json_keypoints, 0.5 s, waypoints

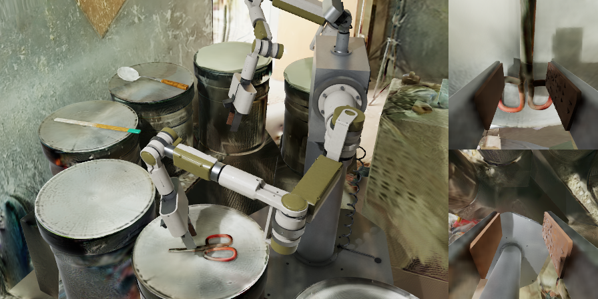R 347 43 993, 24 11 -96, 39 -92 0, 40. L 398 576 939, -30 -5 -95, 17 -99 0, 40. Camera 163 1613 1967, 11 -82 -56, -99 -13 0
{"right": {"points": [318.2, 30.1, 1108.7, 335.8, 70.5, 993.1, 359.0, 15.0, 992.9]}, "left": {"points": [434.0, 582.0, 1053.8, 403.5, 546.0, 939.4, 393.5, 605.2, 939.3]}}

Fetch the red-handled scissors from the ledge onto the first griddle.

{"right": {"points": [316.9, 29.7, 1107.5, 334.0, 70.1, 991.9, 357.1, 14.8, 991.5]}, "left": {"points": [442.5, 582.4, 1126.2, 412.3, 546.2, 1011.8, 402.0, 605.7, 1011.5]}}
